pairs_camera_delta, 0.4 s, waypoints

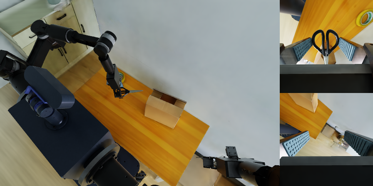R 301 248 608, 18 27 95, 98 -3 -18, 84. L -112 -6 994, 15 49 86, -3 -87 50, 70. Camera 1171, 1 -50 -87

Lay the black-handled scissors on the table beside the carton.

R: position x=+0 y=+0 z=+0 | L: position x=-6 y=+7 z=-19 rotation rx=-0.2 ry=+2.6 rz=+3.3 grip=-6
